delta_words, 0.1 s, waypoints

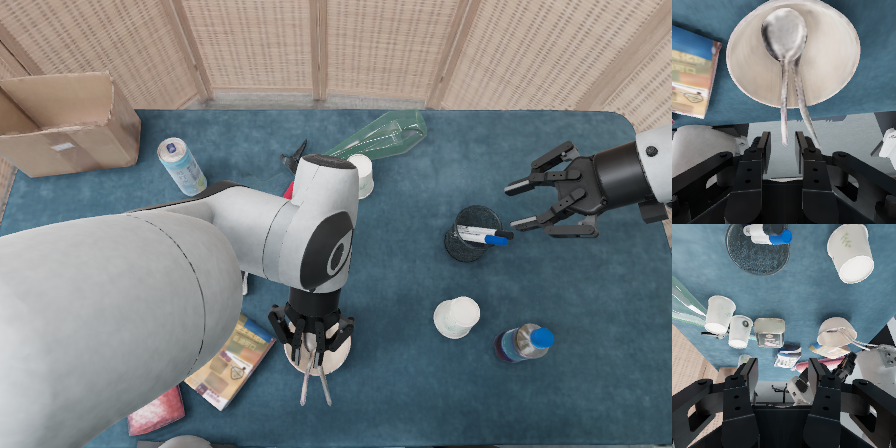R 276 575 255, -71 70 -1, 2 1 -100, 45. L -35 726 61, -10 76 -64, 99 0 -16, 23. Camera 848, 1 93 37, 100 -1 0

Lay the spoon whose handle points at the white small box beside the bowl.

R right 0 tipright 1 open 1 L left 4 down 25 near 21 tipaway 0 open 1
